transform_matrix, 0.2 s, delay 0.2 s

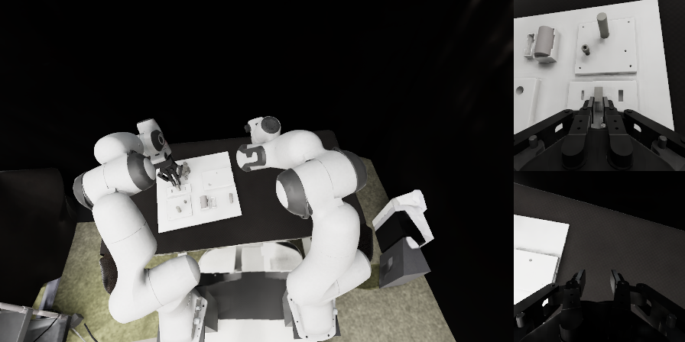R 618 -72 178, 39 14 -91, 34 -94 0, 36. L 539 322 46, -44 -24 -86, -19 97 -17, 11. Camera -175 -33 1194, 55 -3 -83, -6 -100 -1
right matrix: 0.854 0.338 0.395 0.618 0.306 -0.941 0.142 -0.072 0.420 -0.001 -0.908 0.178; gripper: 0.036
left matrix: -0.875 -0.193 -0.445 0.539 -0.090 0.966 -0.241 0.322 0.476 -0.170 -0.863 0.046; gripper: 0.011

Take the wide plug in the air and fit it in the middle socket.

left matrix: -0.903 -0.175 -0.393 0.544 -0.124 0.981 -0.151 0.321 0.411 -0.087 -0.907 0.035; gripper: 0.000
